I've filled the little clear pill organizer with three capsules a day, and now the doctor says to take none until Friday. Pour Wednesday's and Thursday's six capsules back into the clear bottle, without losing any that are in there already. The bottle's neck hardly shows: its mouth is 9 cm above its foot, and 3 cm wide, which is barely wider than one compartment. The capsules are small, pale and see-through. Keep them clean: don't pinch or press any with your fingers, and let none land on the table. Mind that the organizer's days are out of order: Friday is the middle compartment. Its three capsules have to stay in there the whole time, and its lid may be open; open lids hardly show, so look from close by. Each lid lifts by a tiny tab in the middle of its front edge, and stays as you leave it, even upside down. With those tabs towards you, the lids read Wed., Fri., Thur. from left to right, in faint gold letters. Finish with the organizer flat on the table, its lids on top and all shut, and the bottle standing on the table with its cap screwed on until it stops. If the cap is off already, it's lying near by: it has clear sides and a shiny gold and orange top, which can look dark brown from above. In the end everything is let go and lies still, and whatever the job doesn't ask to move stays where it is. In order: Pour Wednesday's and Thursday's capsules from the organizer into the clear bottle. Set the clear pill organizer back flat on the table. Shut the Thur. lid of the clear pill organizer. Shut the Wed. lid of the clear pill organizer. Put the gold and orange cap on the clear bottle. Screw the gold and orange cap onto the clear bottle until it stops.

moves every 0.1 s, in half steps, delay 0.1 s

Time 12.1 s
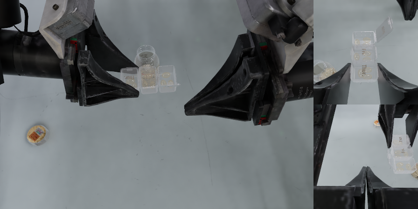C560 R512571290402520491491501600000 L495580307597523506506500400038

R473504516
R473502516
R475502516504504500500
R481502516504504500500
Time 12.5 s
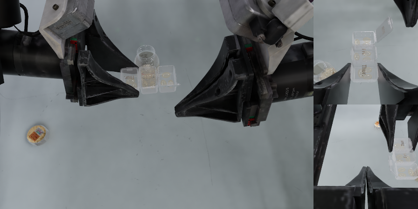C560 R509572290402520491491502600000 L495580307597523506506500400038

R487500517504504500500
R489500517504504500500
R491500515504504502500
R491498515506504502500
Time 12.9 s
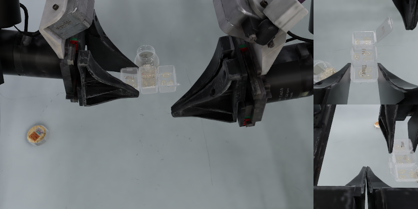C560 R508572290402521491492502600000 L495580307597523506506500400038

R491500515506504502500
R493502511
R495504508
R498502504
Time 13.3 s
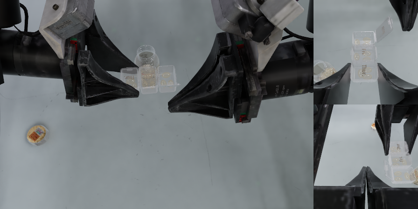C560 R507572292402520493493500600000 L495580307597523506506500400038

hold
hold
hold
hold
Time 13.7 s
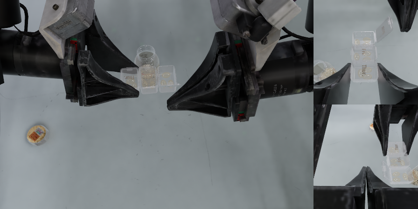C560 R507572292402520494494499600000 L495580307597523506506500400038

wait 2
R499488512498498500500
R498476528498496502500
R496466544498494504500
R496454554499492508500
R497460556501494508500
R500470550503494508500
